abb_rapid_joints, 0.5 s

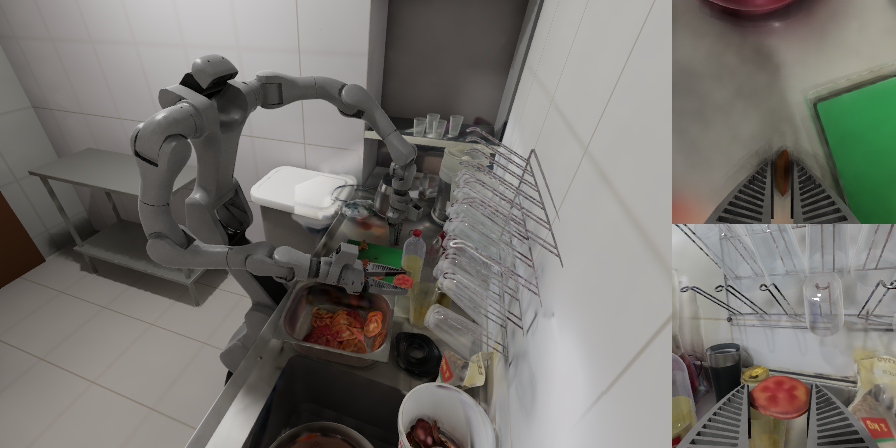R joints -89 -11 -8 -116 7 -17 8, 597 -100 211, 92 33 -20, 33 -94 -3, 60. L joints -20 36 138 -61 -113 49 -4, 505 346 15, 0 -1 -100, -30 -95 1, 19. Camera 656 -802 878, -28 77 -56, 94 34 0
T_ROB_R: MoveAbsJ [-89.0,-10.5,-7.7,-115.6,7.5,-16.7,7.7], vmax, fine, tool0;
T_ROB_R: g_MoveTo 60.1;
T_ROB_L: MoveAbsJ [-19.8,36.4,138.2,-61.4,-112.9,48.6,-4.3], vmax, fine, tool0;
T_ROB_L: g_MoveTo 19.0;

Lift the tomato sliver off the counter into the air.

T_ROB_R: MoveAbsJ [-86.3,-10.4,-3.4,-113.3,8.8,-18.0,6.6], vmax, fine, tool0;
T_ROB_R: g_MoveTo 58.4;
T_ROB_L: MoveAbsJ [-19.8,36.5,138.2,-61.4,-112.7,48.7,-4.3], vmax, fine, tool0;
T_ROB_L: g_MoveTo 12.6;
